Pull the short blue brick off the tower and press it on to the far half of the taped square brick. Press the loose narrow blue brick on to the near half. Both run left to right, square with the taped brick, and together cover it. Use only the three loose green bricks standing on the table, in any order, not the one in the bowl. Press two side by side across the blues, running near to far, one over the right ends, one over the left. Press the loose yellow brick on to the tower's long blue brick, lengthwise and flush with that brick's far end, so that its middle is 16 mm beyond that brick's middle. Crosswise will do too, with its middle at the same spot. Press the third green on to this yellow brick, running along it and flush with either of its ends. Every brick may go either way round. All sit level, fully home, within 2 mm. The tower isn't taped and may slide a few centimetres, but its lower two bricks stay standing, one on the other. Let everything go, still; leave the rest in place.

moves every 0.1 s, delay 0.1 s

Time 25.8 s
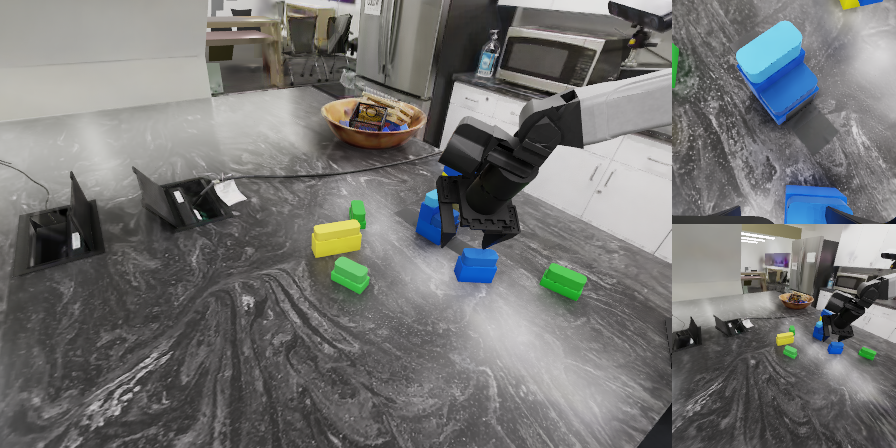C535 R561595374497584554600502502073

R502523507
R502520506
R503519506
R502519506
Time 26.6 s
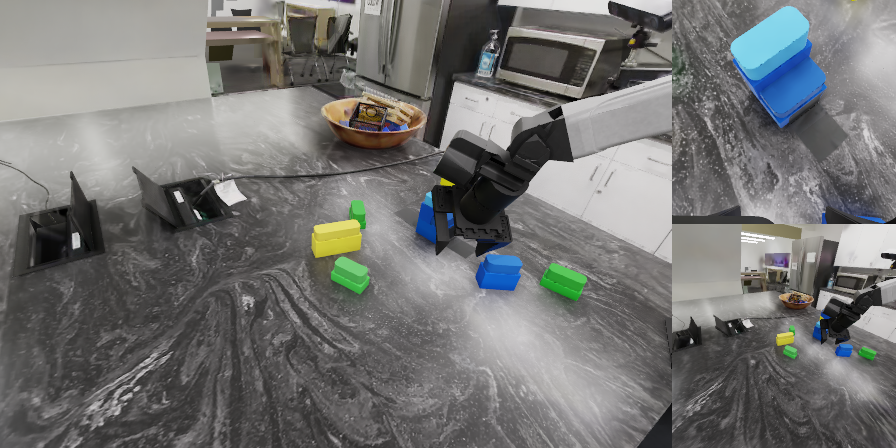C535 R560601376496584554600503502073

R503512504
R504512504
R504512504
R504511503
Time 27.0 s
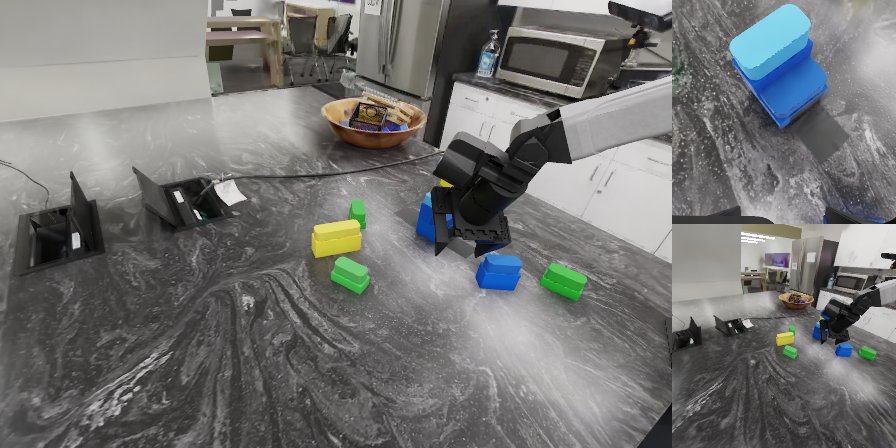C535 R560602376497584554600503502073

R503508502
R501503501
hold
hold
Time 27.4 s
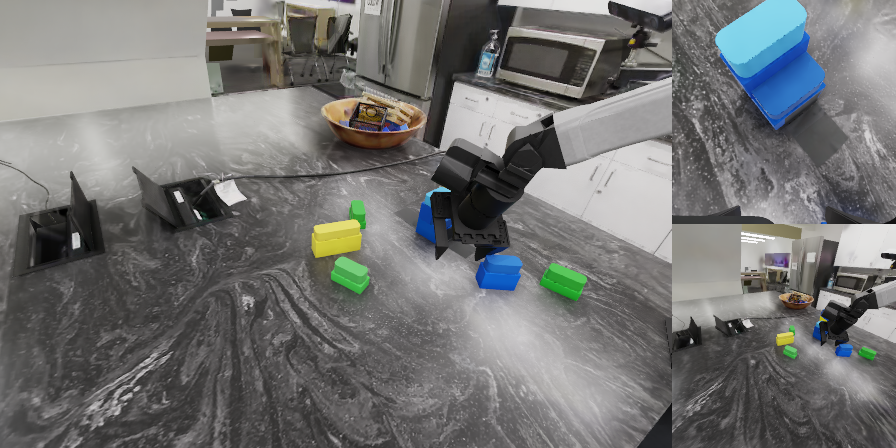C535 R561604377498584554600502502073

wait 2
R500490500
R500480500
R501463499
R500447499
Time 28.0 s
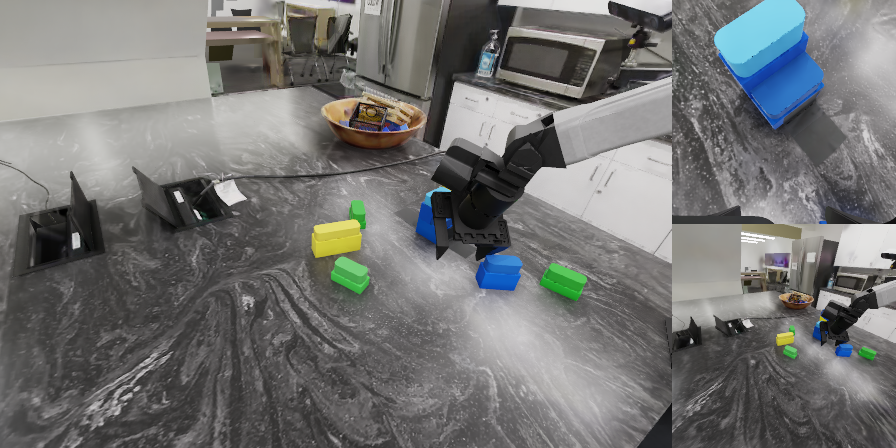C535 R561602376499585553600500502073

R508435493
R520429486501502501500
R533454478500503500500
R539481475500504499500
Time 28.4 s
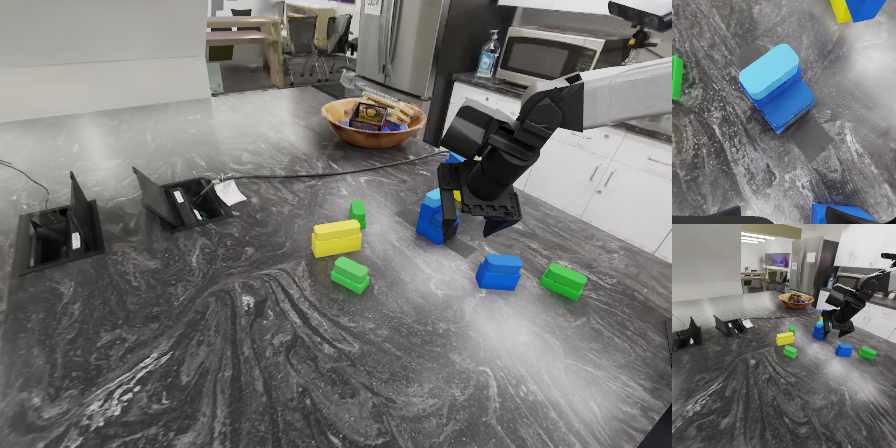C535 R563585376497584554600503501073

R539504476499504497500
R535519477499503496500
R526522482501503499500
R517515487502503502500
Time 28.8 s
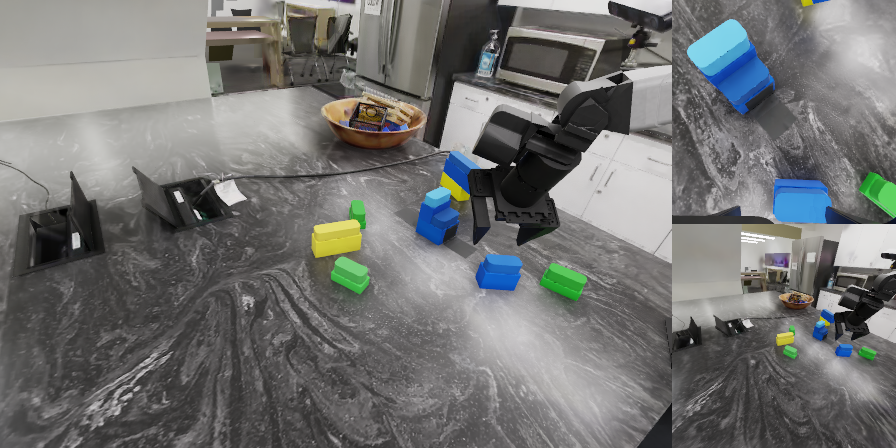C535 R576592368504586551600496498073

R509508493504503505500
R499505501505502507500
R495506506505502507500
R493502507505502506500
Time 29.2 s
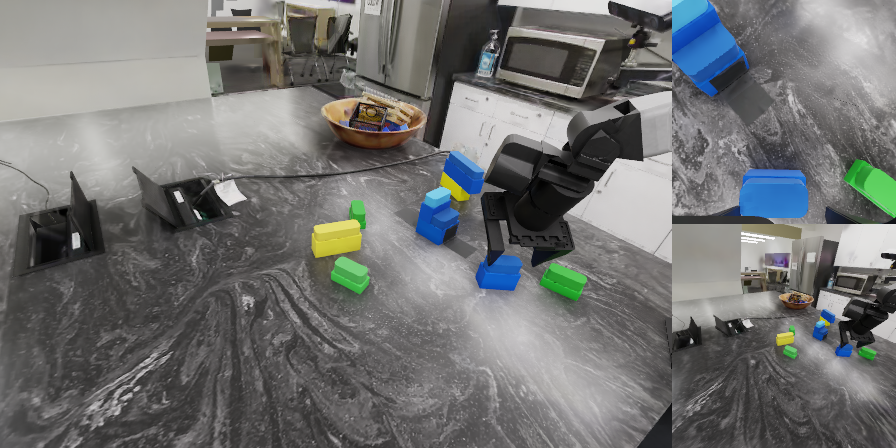C535 R580598365505586550600496496073

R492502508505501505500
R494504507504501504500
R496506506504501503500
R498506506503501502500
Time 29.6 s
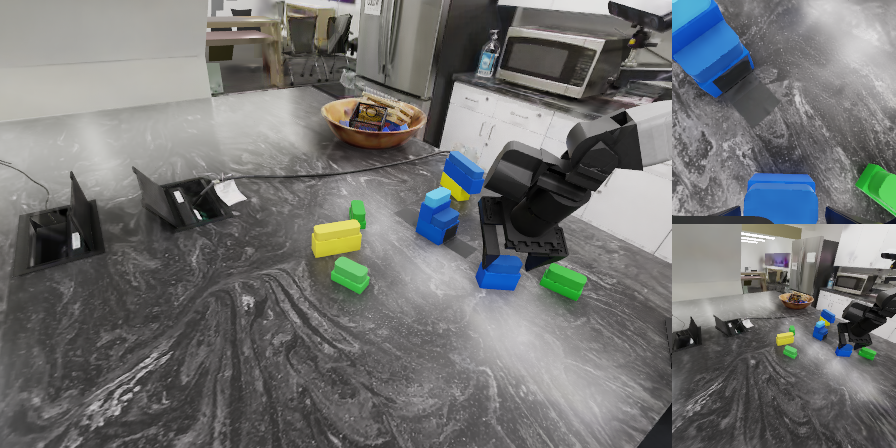C535 R579601366502586552600500496073

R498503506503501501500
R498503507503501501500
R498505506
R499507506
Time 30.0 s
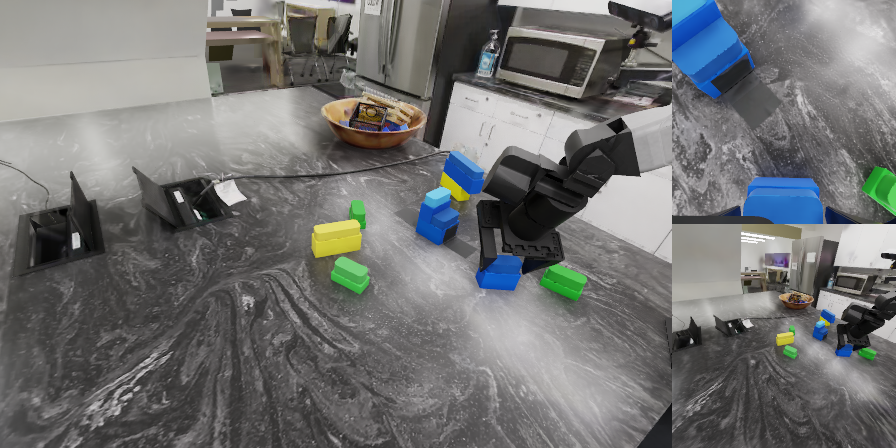C535 R578602367501585552600502496073

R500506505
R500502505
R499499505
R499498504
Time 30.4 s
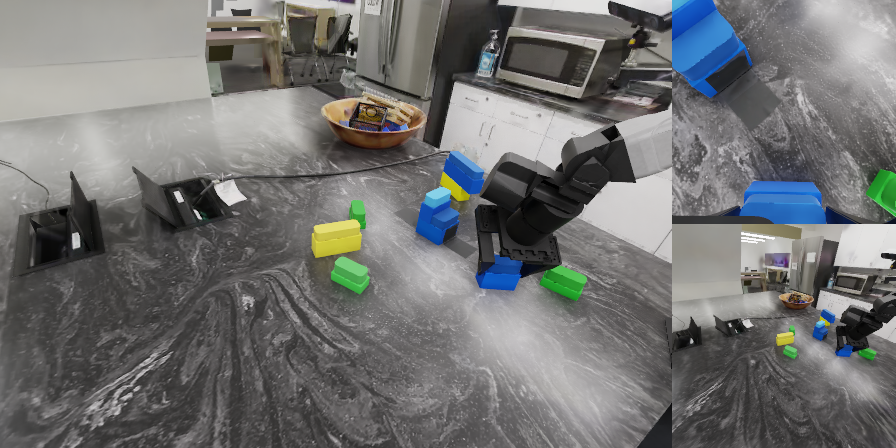C535 R578605367501585552600501496073

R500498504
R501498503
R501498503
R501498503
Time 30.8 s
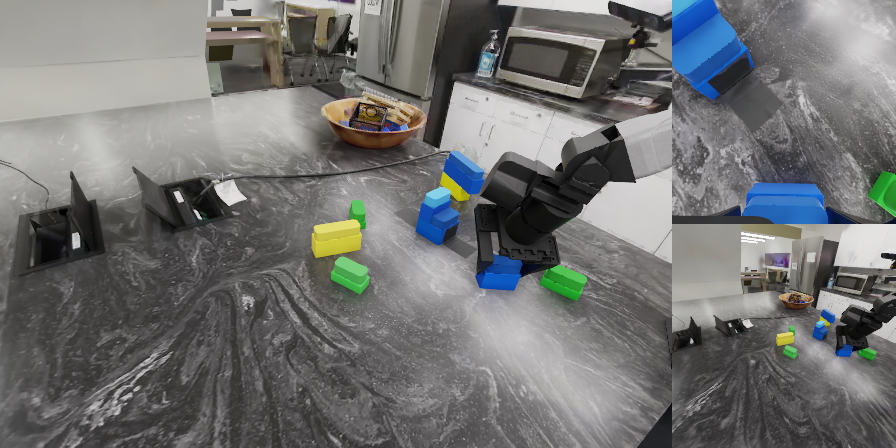C535 R578604367501585553600502496073

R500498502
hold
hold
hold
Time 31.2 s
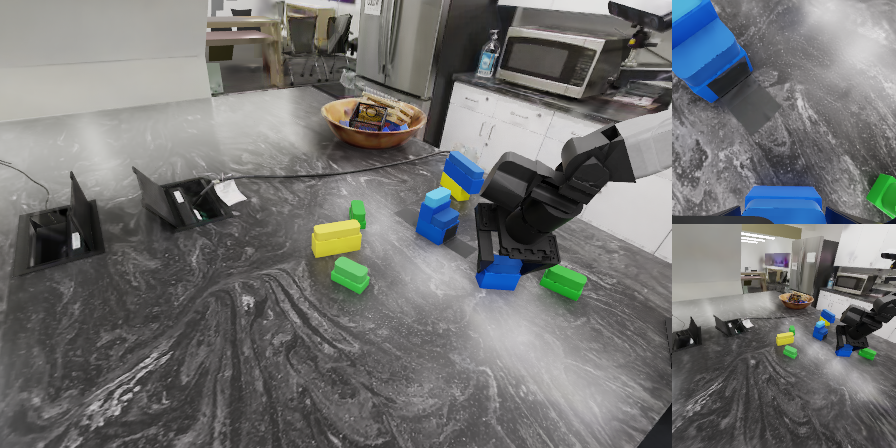C535 R578604368501584554600501495073

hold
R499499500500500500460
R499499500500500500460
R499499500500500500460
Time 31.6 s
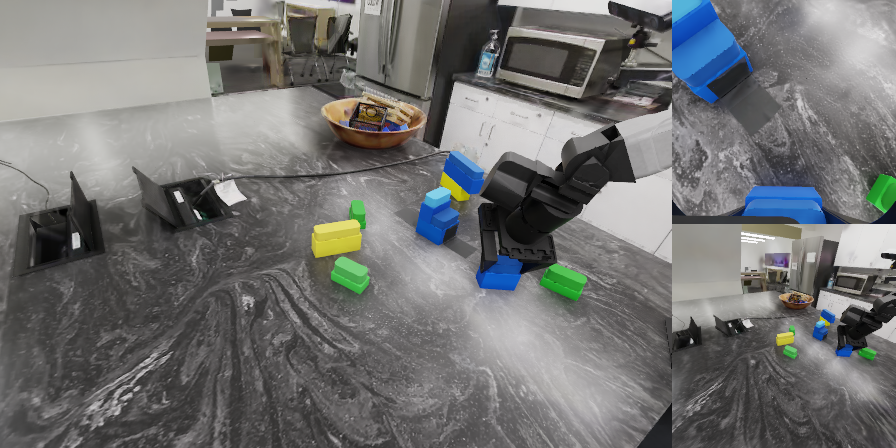C535 R578604368501584554600501495060

R499499500500500500460
R500499500500500500460
R499499500500500500460
R500489500
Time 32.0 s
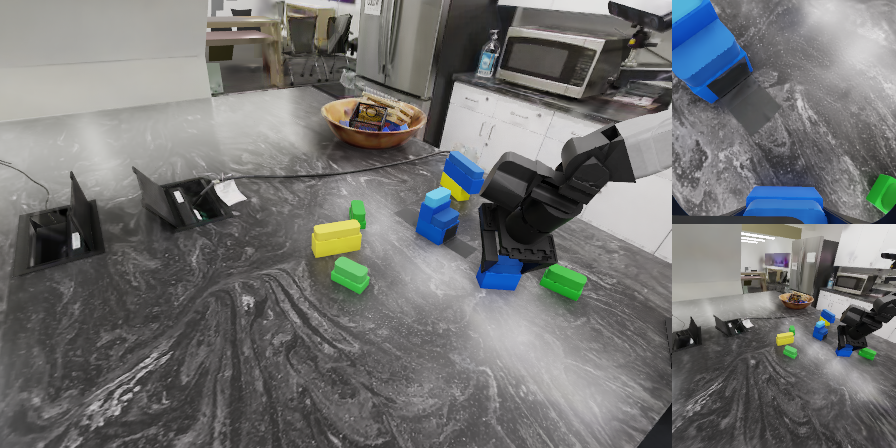C535 R578604368501584554600501495060

R500480500
R496472508500495500490
R493468516500490500490
R491469524500483500490
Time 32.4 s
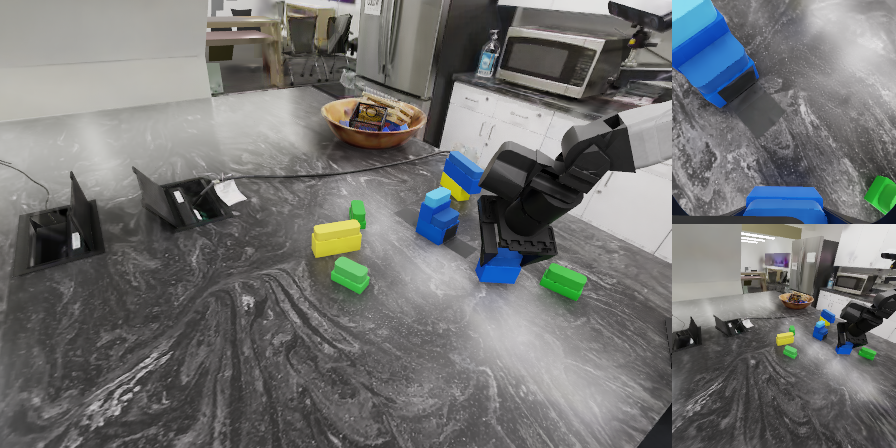C535 R576598371500584555600501498060

R489472526499478500490
R487478524499474500490
R483481522499472500490
R480484523499470501490
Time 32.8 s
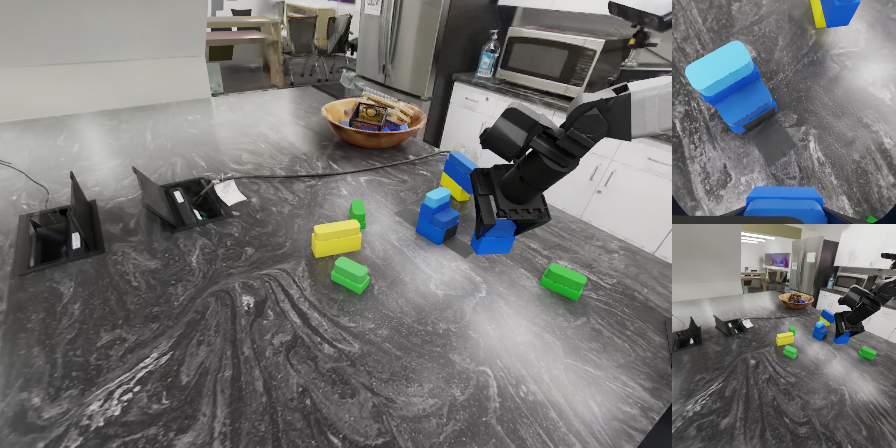C535 R575591379493583555599500513060

R478486524499470501490
R477488526499470501490
R477489525499471501490
R480492517499476502490
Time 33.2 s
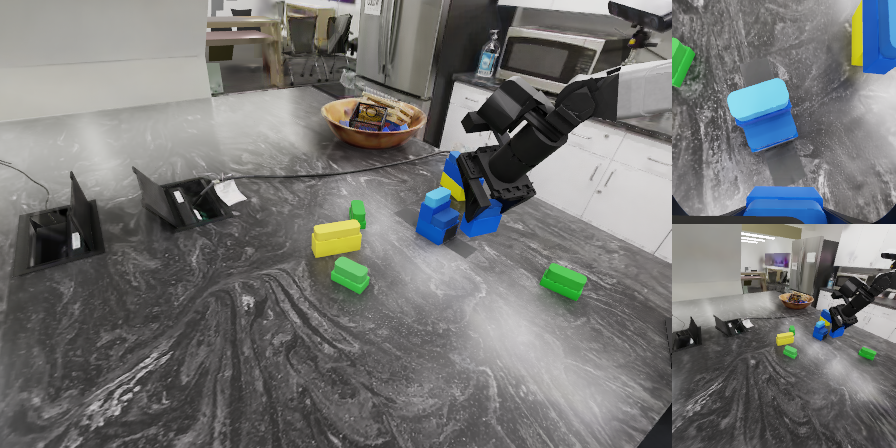C535 R570587389480584550592499540060

R483495514499480502490
R485498511499483502490
R485499513499485502490
R487499511500488502490
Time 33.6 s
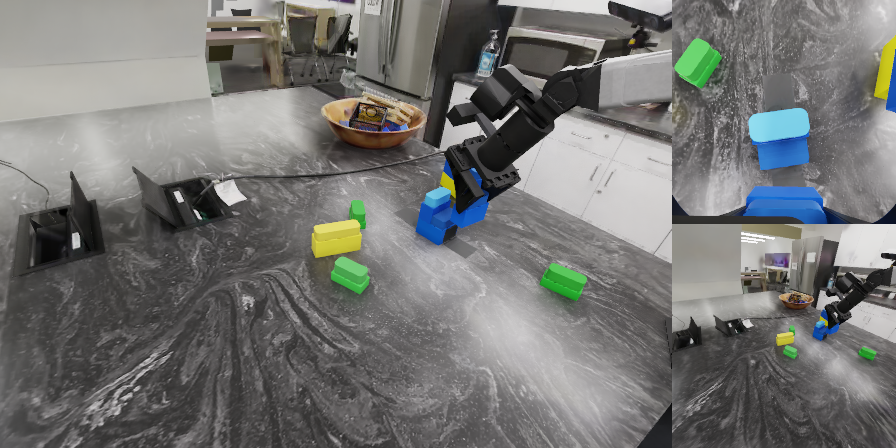C535 R567586394472585545584499554060

R488499509500490503490
R489500508500491503490
R489501508500492503490
R489502509500493503490
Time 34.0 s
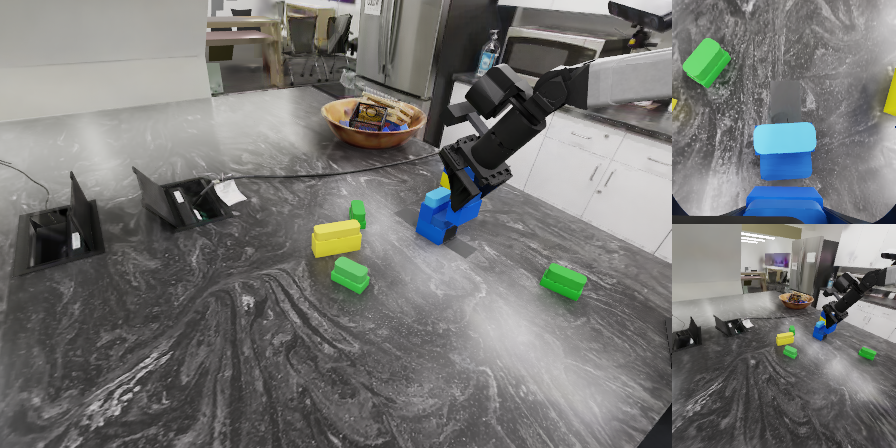C535 R565587397469585543580499560060

R489502509500494503490
R490500507500495504490
R492498505500496504490
R493497503500497504490
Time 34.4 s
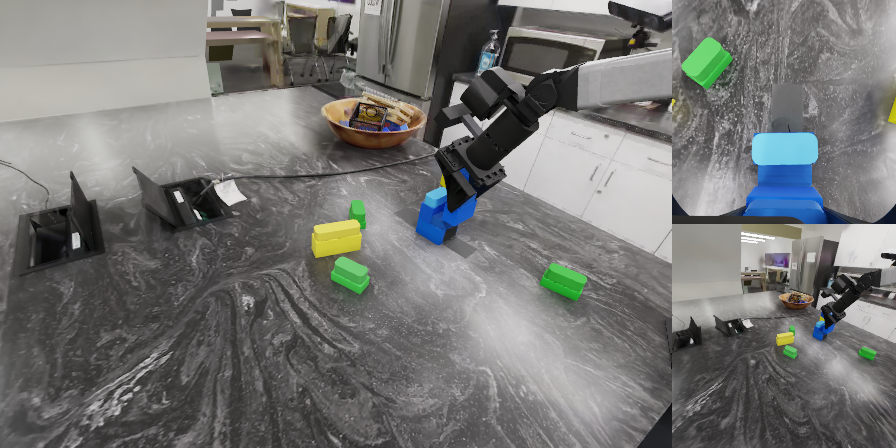C535 R565588399468585541578499562060

R493497502501498503490
R493497502501498503490
R493497502500498503490
R494498501500498503490
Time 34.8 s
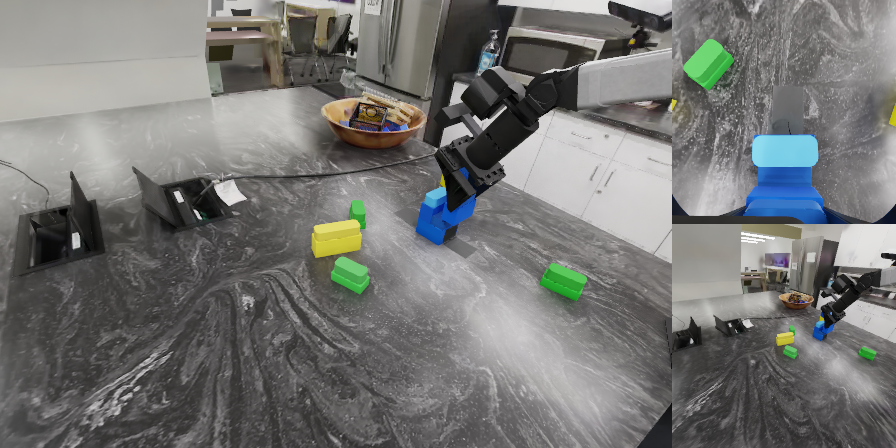C535 R564588399467585541578499563060

R495498501
R498500501
hold
hold
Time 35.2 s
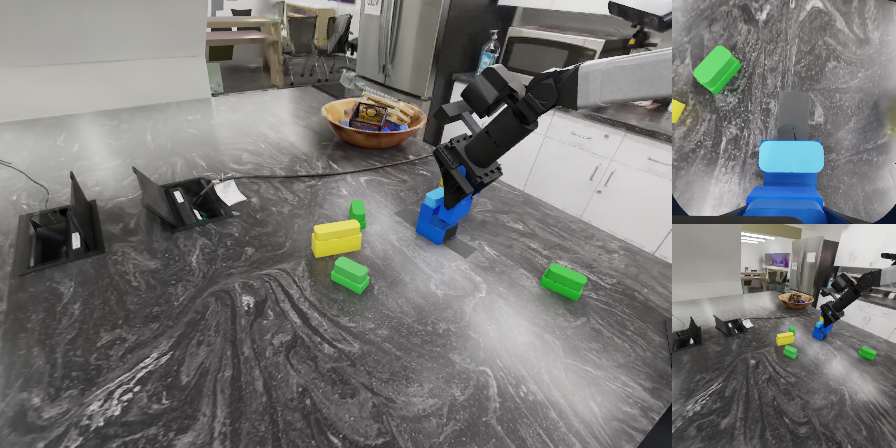C535 R563587399465584541577501564060

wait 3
R500501504
R499502509
R499502510
R499502508
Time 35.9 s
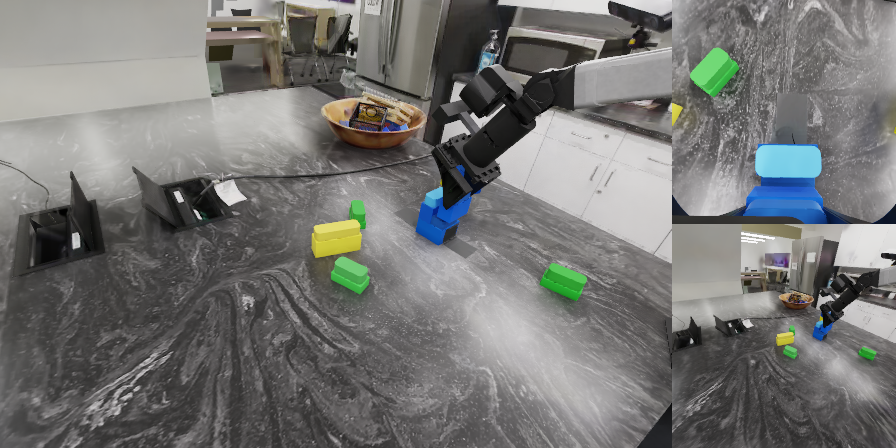C535 R563588401465584541577501564060

R498502505
R496502504
R496503503
R498505501
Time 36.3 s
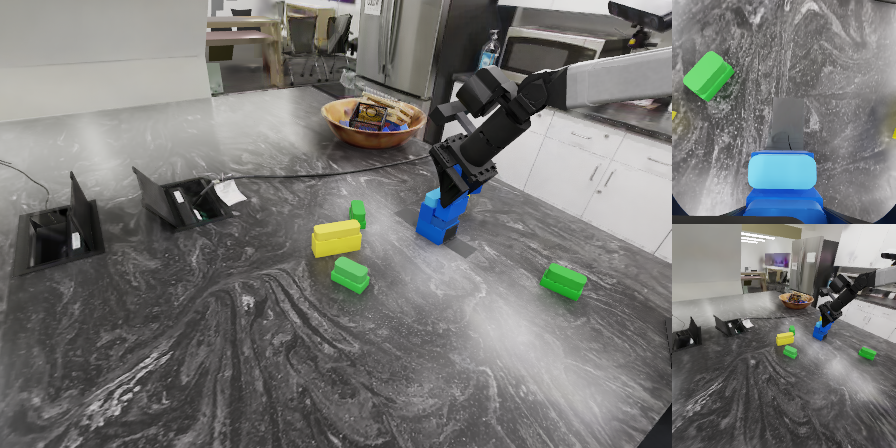C535 R562589403465584541577501564060

R499505500
R500505500
R501508499
R502512498
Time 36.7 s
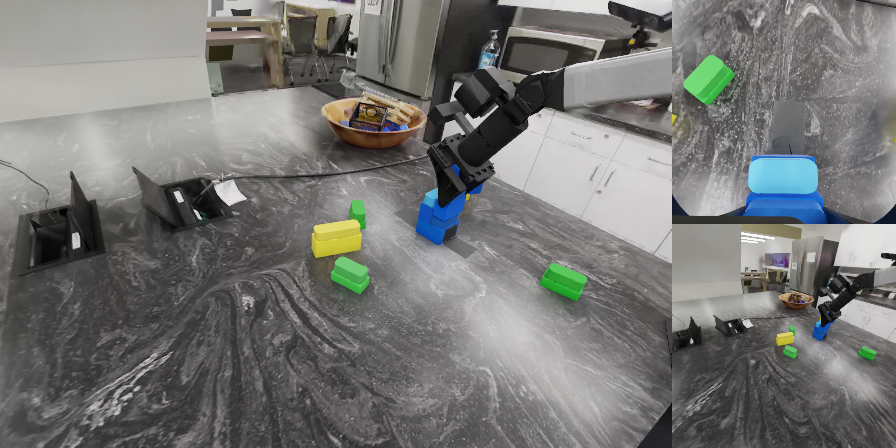C535 R561589404464584542577501564060

R502515498
R503519497
R503519496
R503519496
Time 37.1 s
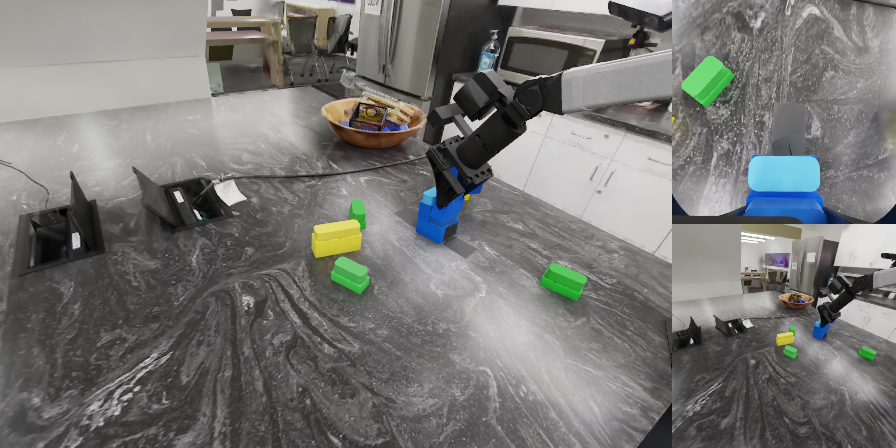C535 R561591404464583542577501564060

R503517496
R503514496
R502511498
R502509498
